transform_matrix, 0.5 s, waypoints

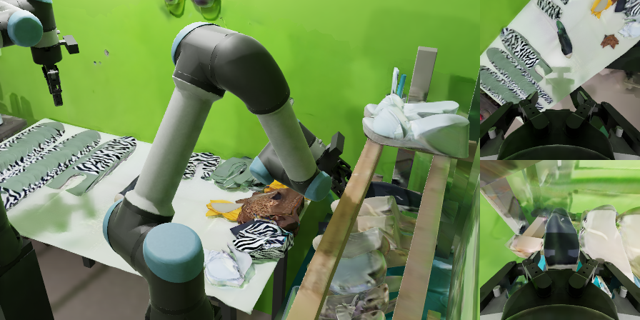R 546 -538 144, 13 -75 -65, -98 -17 0, 85. L 328 286 371, 0 0 -100, -64 -77 0, 85. Camera -633 -706 937, 78 35 -52, 41 -91 0
right matrix: 0.109 -0.985 0.134 0.546 -0.639 -0.173 -0.750 -0.538 0.762 -0.003 -0.648 0.144; gripper: 0.085
left matrix: 0.767 -0.642 0.002 0.328 -0.642 -0.767 0.000 0.286 0.002 -0.001 -1.000 0.371; gripper: 0.085

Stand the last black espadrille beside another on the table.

right matrix: 0.108 -0.985 0.135 0.547 -0.636 -0.173 -0.752 -0.542 0.764 -0.005 -0.645 0.143; gripper: 0.026
left matrix: 0.767 -0.642 0.002 0.328 -0.642 -0.767 0.000 0.286 0.001 -0.001 -1.000 0.371
